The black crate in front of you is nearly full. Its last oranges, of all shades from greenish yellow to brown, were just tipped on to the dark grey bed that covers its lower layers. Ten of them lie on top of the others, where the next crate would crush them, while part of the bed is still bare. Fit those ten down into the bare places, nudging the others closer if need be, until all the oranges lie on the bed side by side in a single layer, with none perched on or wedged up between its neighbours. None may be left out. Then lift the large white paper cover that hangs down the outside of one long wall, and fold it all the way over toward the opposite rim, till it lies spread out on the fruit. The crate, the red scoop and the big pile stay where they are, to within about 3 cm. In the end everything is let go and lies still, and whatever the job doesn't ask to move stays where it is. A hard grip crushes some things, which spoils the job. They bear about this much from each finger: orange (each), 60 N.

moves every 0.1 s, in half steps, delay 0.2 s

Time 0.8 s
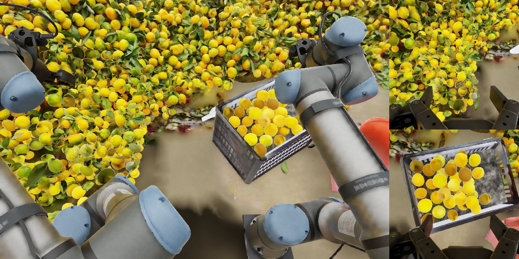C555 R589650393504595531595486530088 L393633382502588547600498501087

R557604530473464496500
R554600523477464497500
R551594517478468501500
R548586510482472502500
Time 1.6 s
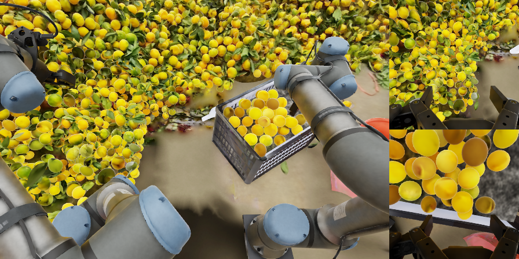C555 R608685402501600503572497569088 L393633382502588547600498501087

hold
hold
hold
hold
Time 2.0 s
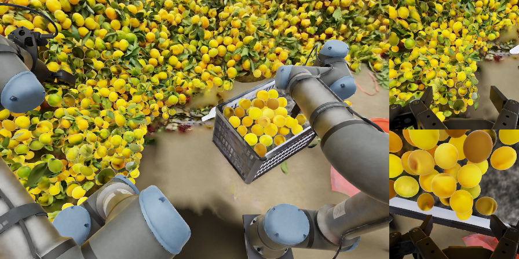C555 R610689402500600500569500573088 L393633382502588547600498501087

R500512502500500500481
R501524504500500500481
R501534504500500500482
R501534504
R501532504
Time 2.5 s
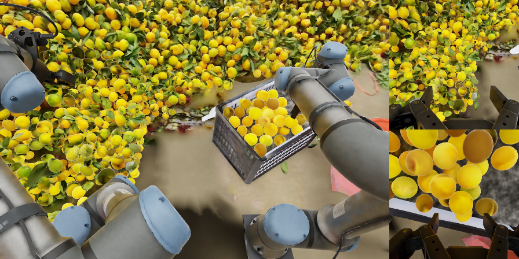C555 R610692403500600500569500573070 L393633382502588547600498501087

R501532504
R501534504
R500524502
R500522502
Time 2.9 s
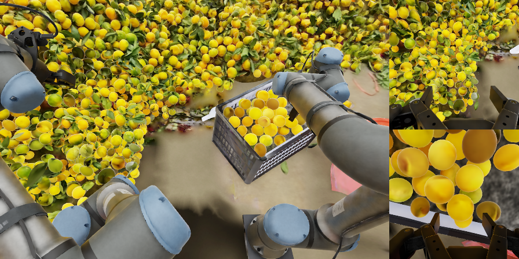C555 R611698404500600500569500573069 L393633382502588547600498501087

R500524500
R500532500
R500532498
R500528500
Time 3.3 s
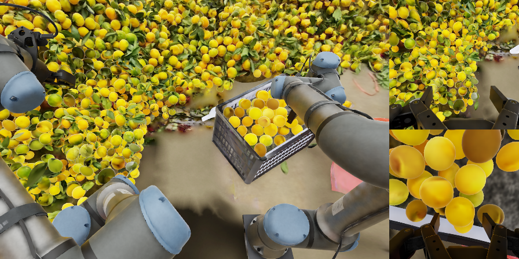C555 R611702404500600500569500573069 L393633382502588547600498501087

R500526500
R500518500
R500512498
R500506498
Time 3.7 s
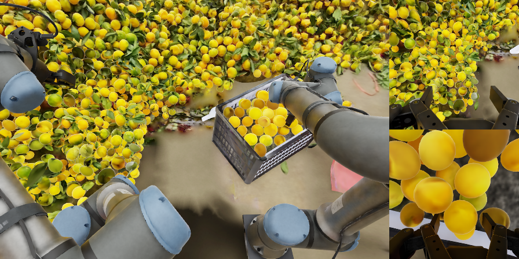C555 R611707404500600500569500573069 L393633382502588547600498501087

R500502500500498500460
R500498500500498500460
R500496500500498500462
R500496500500500500474
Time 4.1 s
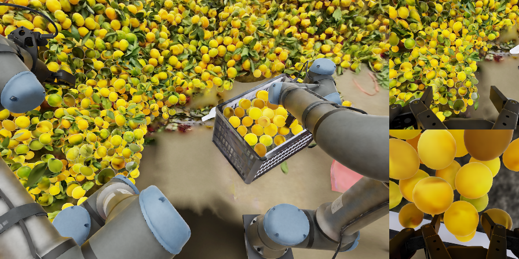C555 R611708404500600500568500573061 L393633382502588547600498501087

R500466500500500500475
R500436500502500500476
R500444502502500500476
R500476502
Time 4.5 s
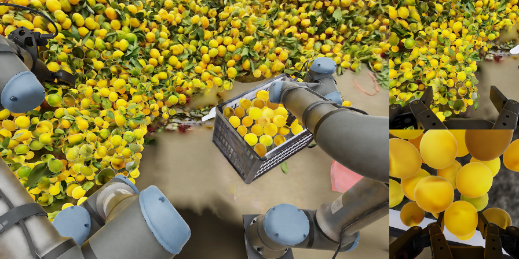C555 R611707404500600499568501573053 L393633382502588547600498501087

hold
hold
hold
R534476511
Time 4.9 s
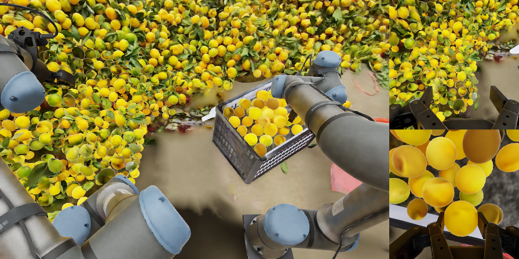C555 R611700404500600500568500573053 L393633382502588547600498501087

R568454525
R594436535
R592438534
R568464525
R547490516
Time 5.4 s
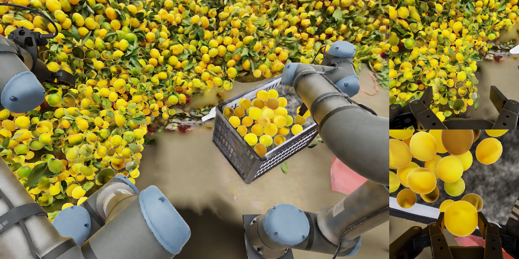C555 R622692409500600500568500573053 L393633382502588547600498501087

R528510510
R526514511
R519522507
R517526506
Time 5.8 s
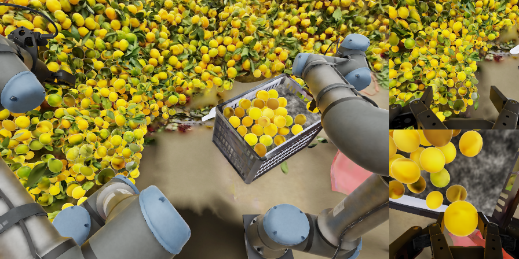C555 R631689411500600500568500573053 L393633382502588547600498501087

R515528506
R517530506
R517530506
R517530504
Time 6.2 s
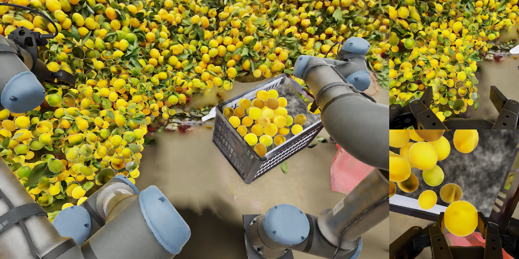C555 R634694413500600500568500573053 L393633382502588547600498501087

R510522503
R510522503
R513524504
R517530506
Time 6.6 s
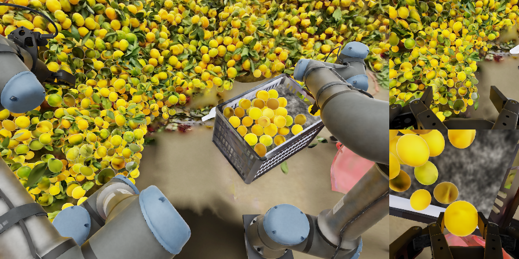C555 R637698414500600500568500573053 L393633382502588547600498501087

R517530506
R517530504
R517530504
R517530504
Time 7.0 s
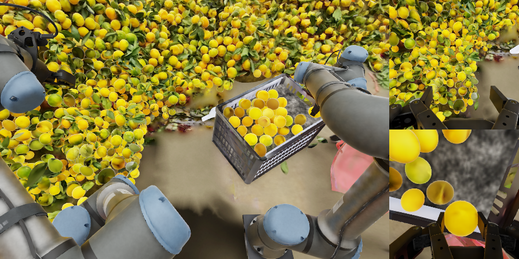C555 R640703415500600500568500573053 L393633382502588547600498501087

R511520505
R504522501
R500526500
R500534500
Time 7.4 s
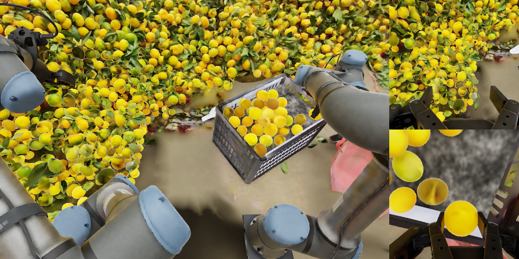C555 R642708416500600500568500573053 L393633382502588547600498501087

R500534500
R500534500
R500524498
R500514498
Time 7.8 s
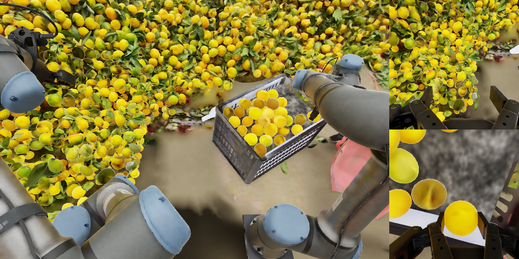C555 R642713416500600500568500573053 L393633382502588547600498501087

R500508498
R500506498500500500514
R500500498500500500508
R500464500500500500508
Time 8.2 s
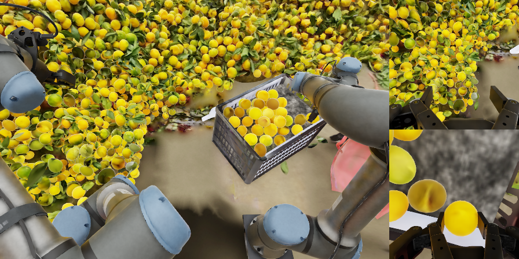C555 R642715416500600500568500573053 L393633382502588547600498501087

R500430500
R479398495500518500510
R458392488500534500511
R462428491500530500510
